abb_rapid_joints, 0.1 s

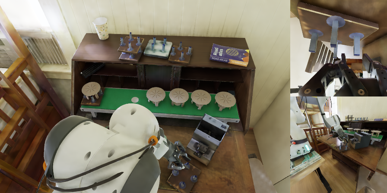R joints -60 16 27 -142 -84 123 150, 293 -378 57, -33 -71 -62, 91 -40 -3, 40. Camera -18 -202 947, 64 -1 -77, -6 -100 -4
MoveAbsJ [-60.2,16.2,27.1,-142.2,-83.6,122.6,150.3], vmax, fine, tool0;
g_MoveTo 39.8;

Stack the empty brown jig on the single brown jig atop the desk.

MoveAbsJ [-60.2,20.1,25.8,-140.3,-87.5,122.9,153.7], vmax, fine, tool0;
g_MoveTo 40.5;
